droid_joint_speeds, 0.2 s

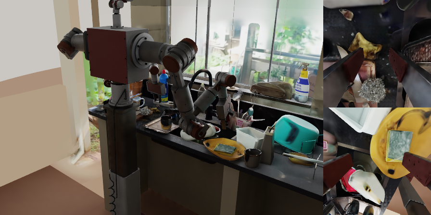R joints 113 -87 -70 -108 -6 118 53, 411 -454 164, 20 -9 -97, -96 -23 -18, 83. L joints -126 -90 140 -67 -17 85 -42, 634 244 102, 22 4 -97, -4 -100 -5, 41. Torso joints 393. Base. Camera -1128 -1173 867, 74 58 -34, 62 -79 0

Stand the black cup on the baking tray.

[0.00, 0.00, 0.00, 0.00, 0.00, 0.00, 0.00, 0.00, -0.10, 0.07, 0.18, 0.94, 0.91, 0.37, -0.57, 0.50, 0.000, 0.000, 0.000, 0.00]
